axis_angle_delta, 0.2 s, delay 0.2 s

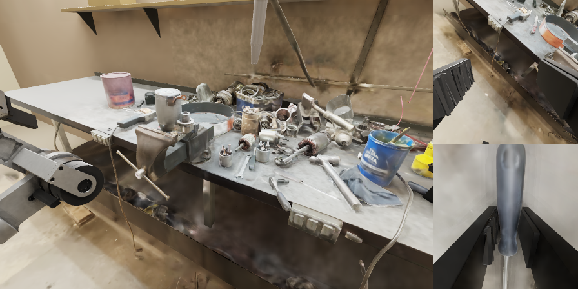R 658 -649 14, 13 6 -99, 47 -88 0, 22. L 596 418 265, 78 1 -62, 20 -95 24, 72. Base. Camera 207 4 441, 87 -2 -49, -2 -100 1

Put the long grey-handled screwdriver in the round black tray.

right position: -1.6 -0.6 6.2; rotation: -0.19 0.97 0.16 0.9; gripper: 0.0
left position: 0.0 0.0 0.0; rotation: -0.46 0.88 -0.10 0.1
base: 0.0 0.0 0.0
